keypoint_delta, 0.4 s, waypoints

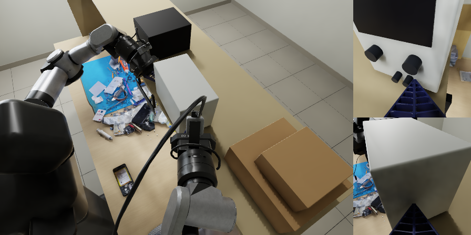R 53 524 327, 0 31 95, 100 -1 0, 0. L -54 585 558, 72 31 -62, -66 1 -75, 0. Camera 1060, 1 83 55, 100 -1 0

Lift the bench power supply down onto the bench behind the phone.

R502500504496498500496498501 L491502486498499497499499497
